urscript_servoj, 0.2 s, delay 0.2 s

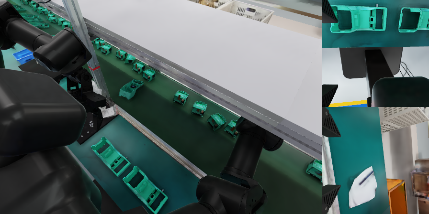R joints -56 -24 29 -50 -50 36 -17, 785 -325 107, 80 -8 -59, -13 -99 -5, 90. L joints -130 68 -117 -151 92 70 -38, 117 160 190, -43 -23 -87, -90 2 44, 108. Camera 91 -263 764, 47 41 -78, 66 -76 0
servoj([-0.9752, -0.4122, 0.5134, -0.8712, -0.8719, 0.6320, -0.2964]) # right
rq_move(42) # right
servoj([-2.2758, 1.1835, -2.0474, -2.6441, 1.6012, 1.2153, -0.6673]) # left
rq_move(0) # left

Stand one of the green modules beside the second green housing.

servoj([-0.9283, -0.5138, 0.6776, -1.0484, -1.1926, 0.5099, -0.6398]) # right
rq_move(43) # right
rq_move(1) # left
